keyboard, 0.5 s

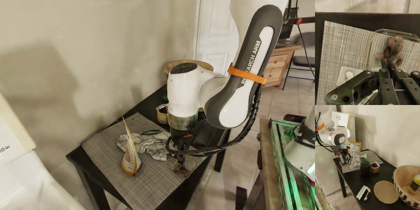R 64 500 415, 1 100 -2, -56 -1 -83, 6. Camera 542, -2 54 84, 100 4 0

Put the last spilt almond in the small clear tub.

> d4 f2 x6
